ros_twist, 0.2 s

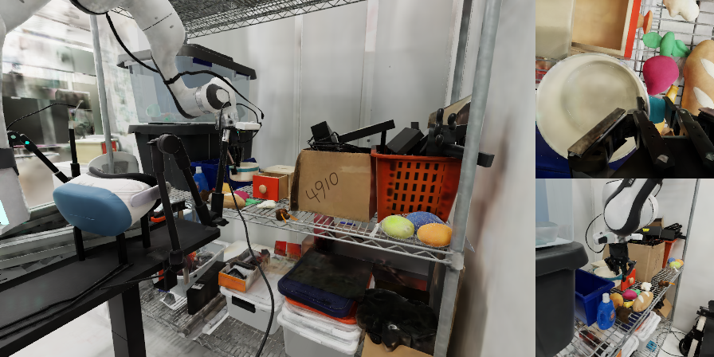R 674 -64 114, 3 -17 -98, -98 -17 0, 24. Camera -112 -693 287, 84 51 -20, 52 -85 0

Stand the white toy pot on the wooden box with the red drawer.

twist: {linear: {x: 0.024, y: -0.003, z: 0.126}, angular: {x: 0.00, y: 0.00, z: 0.00}}
gripper: {position: 0.000}
